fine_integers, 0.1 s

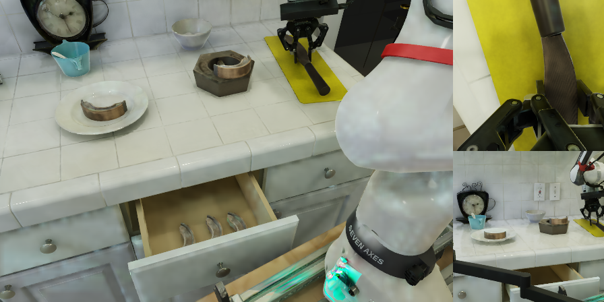R 531 -279 234, -15 -10 -98, 56 81 -17, 36. Camera -130 374 714, 62 -38 -69, -51 -86 1
53070,-27937,23427,-9023,-28787,2187,3608

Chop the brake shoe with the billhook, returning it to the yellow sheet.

49195,-25667,28192,-10739,-28887,593,13
